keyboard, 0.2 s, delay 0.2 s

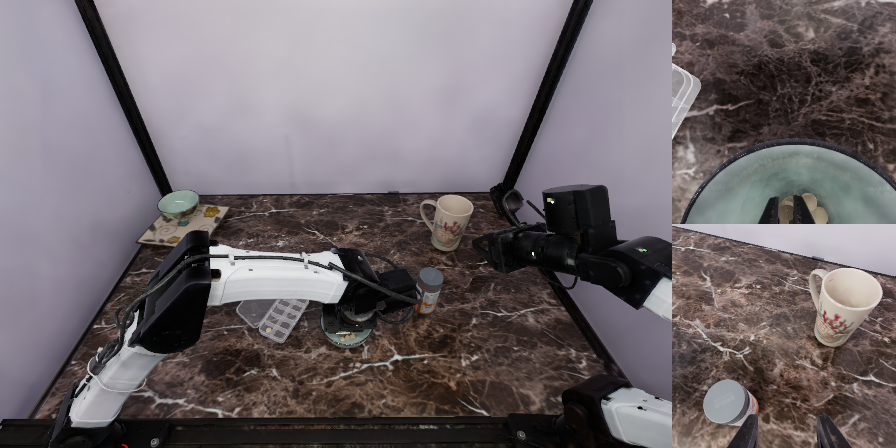R 288 437 455, -31 57 76, 93 1 37, 37. L 11 607 396, -11 89 43, 99 7 11, 10. Camera 655, -1 65 76, 100 1 0

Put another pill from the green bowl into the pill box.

R> x1 L> r1 x4
